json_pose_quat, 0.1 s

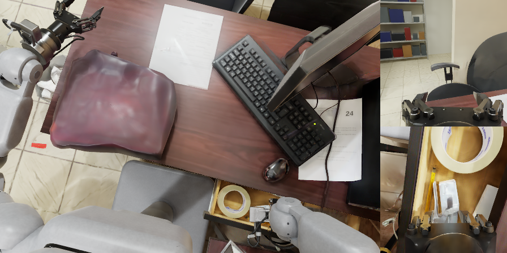R 148 -406 94, -5 -15 -99, 98 19 -7, 49. L 651 314 322, 91 -28 -30, -29 -96 1, 88. Camera 213 -100 1135, 16 4 -99, 23 -97 0
{"right": {"position": [0.148, -0.406, 0.094], "rotation": [0.030, 0.634, 0.769, -0.072], "gripper": 0.049}, "left": {"position": [0.651, 0.314, 0.322], "rotation": [0.090, 0.798, -0.114, 0.585], "gripper": 0.088}}

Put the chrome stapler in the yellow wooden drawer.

{"right": {"position": [0.149, -0.406, 0.080], "rotation": [0.029, 0.635, 0.769, -0.072], "gripper": 0.012}}
